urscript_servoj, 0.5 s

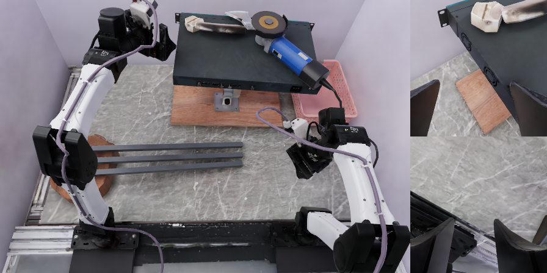R joints -4 58 52 -70 -12 -39, 166 -303 149, 26 20 -95, 59 -81 -1, 49. L joints -12 101 100 -15 24 3, 501 131 358, 78 -58 -24, -59 -81 5, 88. Camera -210 21 958, 52 -2 -85, -2 -100 2
servoj([-0.0706, 1.0191, 0.9123, -1.2167, -0.2113, -0.6742]) # right
rq_move(115) # right
servoj([-0.2070, 1.7579, 1.7486, -0.2661, 0.4185, 0.0605]) # left
rq_move(1) # left

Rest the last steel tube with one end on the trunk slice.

rq_move(116) # right
servoj([-0.1903, 2.0523, 1.9378, 0.0532, 0.7351, 0.0282]) # left
rq_move(2) # left
